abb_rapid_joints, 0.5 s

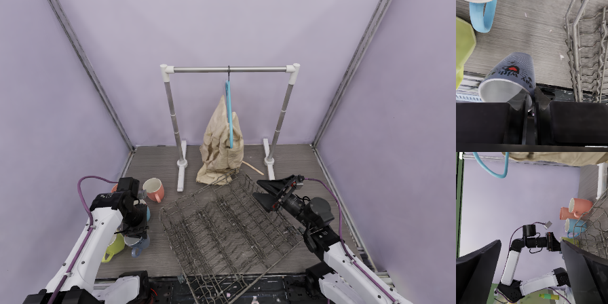R joints 18 46 22 30 -24 91, 252 -113 293, 73 67 9, 9 4 -100, 89. L joints 3 66 55 -70 0 -8, 170 312 133, 15 2 -99, 20 -98 1, 8. Camera -90 10 851, 68 -3 -73, -4 -100 0
T_ROB_R: MoveAbsJ [17.8,46.0,21.8,30.0,-23.7,90.8], vmax, fine, tool0;
T_ROB_R: g_MoveTo 88.5;
T_ROB_L: MoveAbsJ [3.0,65.9,55.1,-70.1,-0.5,-7.8], vmax, fine, tool0;
T_ROB_L: g_MoveTo 8.1;

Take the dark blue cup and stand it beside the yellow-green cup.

T_ROB_R: MoveAbsJ [14.9,45.6,19.3,26.1,-26.8,90.7], vmax, fine, tool0;
T_ROB_R: g_MoveTo 88.7;
T_ROB_L: MoveAbsJ [0.1,65.2,46.7,-63.8,-7.6,-11.5], vmax, fine, tool0;
T_ROB_L: g_MoveTo 0.0;
